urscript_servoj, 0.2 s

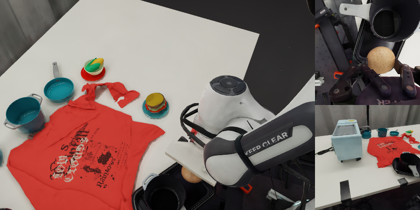R joints 1 -14 -20 -170 11 157 83, 316 -78 99, 5 14 -99, 93 -36 0, 62. Camera 341 237 847, 15 -56 -82, -96 -27 0
servoj([0.0204, -0.2521, -0.3494, -2.9674, 0.1916, 2.7421, 1.4440])
rq_move(76)

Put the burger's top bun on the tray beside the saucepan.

servoj([0.0537, -0.2145, -0.3687, -2.9647, 0.2383, 2.7768, 1.4084])
rq_move(169)
